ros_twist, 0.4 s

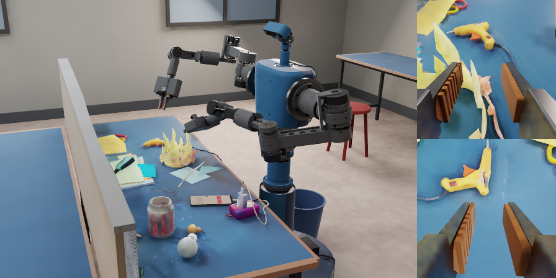R 387 -536 172, 38 28 -88, 60 -80 0, 19. L 336 -256 132, 34 -80 -50, -93 -35 -7, 29. Camera 950 1675 828, -32 -88 -34, -94 35 0

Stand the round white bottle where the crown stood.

right_twist: {linear: {x: 0.000, y: 0.000, z: 0.000}, angular: {x: 0.00, y: 0.00, z: 0.00}}
right_gripper: {position: 0.020}
left_twist: {linear: {x: 0.000, y: 0.000, z: 0.000}, angular: {x: 0.00, y: 0.00, z: 0.00}}
left_gripper: {position: 0.058}
